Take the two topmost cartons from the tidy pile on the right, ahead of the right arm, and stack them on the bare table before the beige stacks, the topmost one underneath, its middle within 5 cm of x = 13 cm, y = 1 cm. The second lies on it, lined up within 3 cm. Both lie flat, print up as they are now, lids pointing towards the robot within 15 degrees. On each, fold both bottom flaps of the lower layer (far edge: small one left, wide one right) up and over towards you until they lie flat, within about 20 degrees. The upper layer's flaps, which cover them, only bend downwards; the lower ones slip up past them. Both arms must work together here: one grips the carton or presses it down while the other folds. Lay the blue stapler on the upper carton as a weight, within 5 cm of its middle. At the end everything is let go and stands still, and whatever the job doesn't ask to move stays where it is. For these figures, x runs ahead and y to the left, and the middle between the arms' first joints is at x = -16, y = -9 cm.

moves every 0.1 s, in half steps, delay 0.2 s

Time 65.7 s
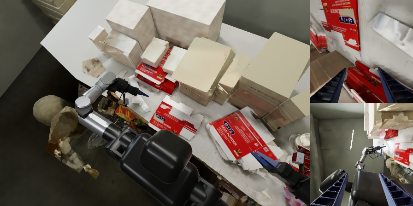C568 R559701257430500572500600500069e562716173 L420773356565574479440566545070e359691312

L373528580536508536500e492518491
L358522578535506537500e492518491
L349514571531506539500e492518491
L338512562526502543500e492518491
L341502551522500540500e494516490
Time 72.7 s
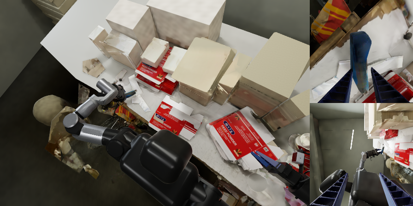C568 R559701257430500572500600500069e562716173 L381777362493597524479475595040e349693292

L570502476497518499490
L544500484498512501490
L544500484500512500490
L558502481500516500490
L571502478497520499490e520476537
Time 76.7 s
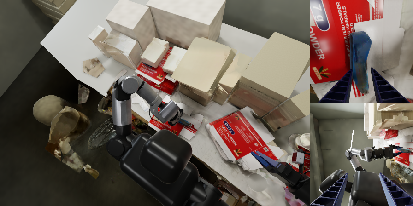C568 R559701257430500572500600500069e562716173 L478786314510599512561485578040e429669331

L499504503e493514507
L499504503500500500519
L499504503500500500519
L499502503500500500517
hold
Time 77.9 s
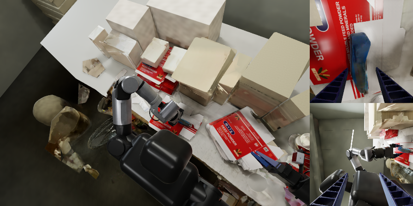C568 R559701257430500572500600500069e562716173 L477786314509599512561485578063e427670332

L495418508
L491426508
L493458504
L501484502
hold
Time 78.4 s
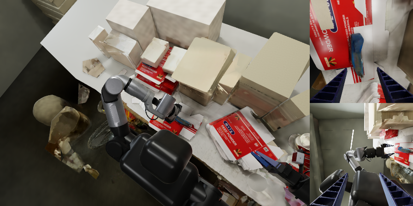C568 R559701257430500572500600500069e562716173 L475769316509599512561485578065e417661329

hold
hold
hold
hold
hold
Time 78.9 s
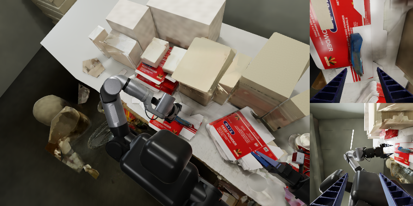C568 R559701257430500572500600500069e562716173 L475768316509599512561485578065e415661328

hold
hold
hold
hold
hold
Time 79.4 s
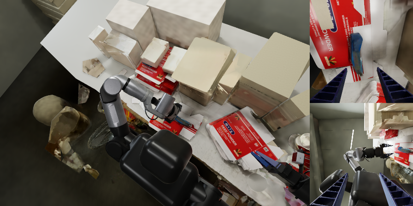C568 R559701257430500572500600500069e562716173 L475767316509599512561485578065e415661328

hold
hold
hold
hold
hold
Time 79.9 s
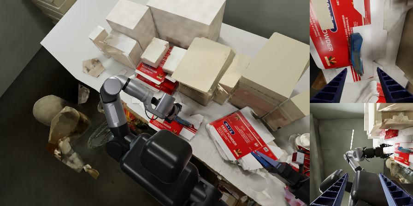C568 R559701257430500572500600500069e562716173 L475767316509599512561485578065e415661328

done
